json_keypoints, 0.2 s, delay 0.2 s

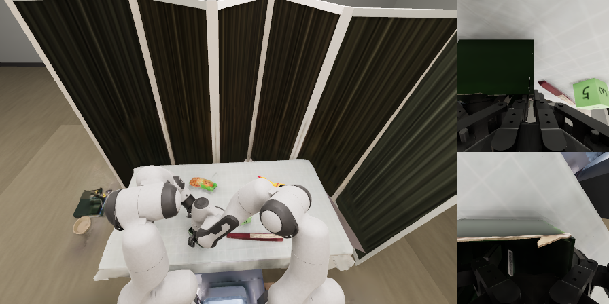R 291 178 28, -14 10 -99, -80 57 17, 85. L 387 161 89, -45 -65 -61, 82 -57 0, 6. Camera -107 33 1150, 70 0 -72, 2 -100 3
{"right": {"points": [307.5, 166.0, 146.1, 332.9, 147.8, 18.9, 248.7, 207.8, 36.8]}, "left": {"points": [441.1, 239.0, 161.9, 397.8, 153.4, 88.6, 376.2, 168.4, 88.6]}}

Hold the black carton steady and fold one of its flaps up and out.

{"right": {"points": [311.9, 162.3, 146.8, 321.3, 155.3, 16.4, 240.6, 213.4, 49.6]}, "left": {"points": [443.3, 237.4, 161.0, 396.8, 154.0, 87.6, 380.4, 165.5, 87.6]}}
